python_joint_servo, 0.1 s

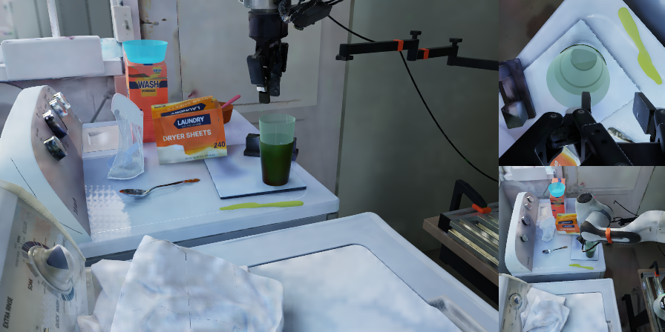R joints -15 9 -21 -103 0 111 9, 481 -356 217, -6 -5 -100, 72 69 -7, 42. Camera 817 486 445, -30 -87 -39, -94 33 0
arm.servo_j([-0.262, 0.155, -0.375, -1.805, -0.007, 1.938, 0.161])
arm.gripper.move(0.042)

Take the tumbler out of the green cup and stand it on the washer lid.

arm.servo_j([-0.264, 0.162, -0.375, -1.845, -0.004, 1.987, 0.158])
